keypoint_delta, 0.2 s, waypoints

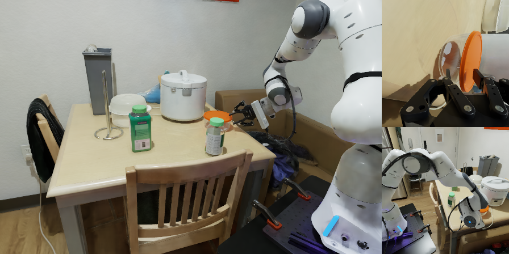R 249 444 1123, -77 54 34, -49 -84 22, 48. Camera 516, 2 41 91, 100 -6 0

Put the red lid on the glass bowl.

R500496500520533491481467508
